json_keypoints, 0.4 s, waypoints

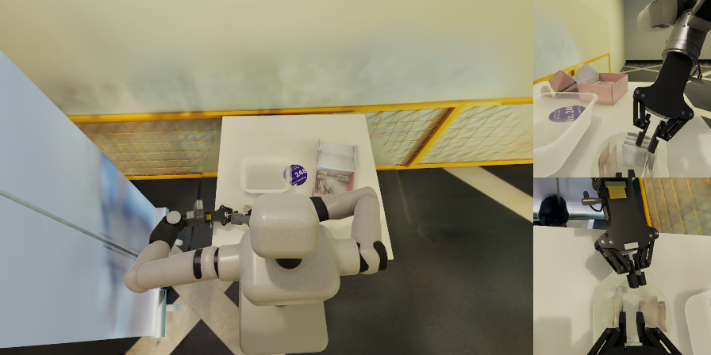R 263 142 85, 38 53 -76, 92 -17 34, 11. L 289 193 66, 15 -97 -17, -99 -15 -1, 7. Camera -163 47 1290, 46 0 -89, -4 -100 -2
{"right": {"points": [217.7, 78.6, 176.4, 248.5, 144.4, 79.6, 277.4, 139.2, 90.3]}, "left": {"points": [271.6, 310.0, 86.9, 276.1, 191.1, 66.3, 302.4, 195.1, 66.5]}}

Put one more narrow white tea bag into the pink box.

{"right": {"points": [220.0, 85.7, 168.8, 250.9, 151.5, 72.1, 279.5, 146.3, 82.7]}, "left": {"points": [270.1, 310.9, 85.0, 274.1, 192.2, 63.5, 300.8, 196.2, 63.5]}}
